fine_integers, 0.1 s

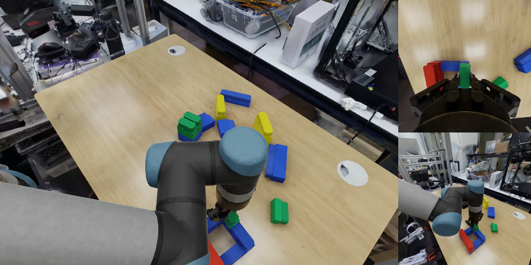R 524 -177 87, 1 -1 -100, 100 0 1, 23. Camera 349 -300 671, 35 51 -79, 82 -57 0
52408,-17748,8703,22075,22159,39,2258

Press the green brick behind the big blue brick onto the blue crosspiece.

52332,-17699,7991,22107,22214,19,0
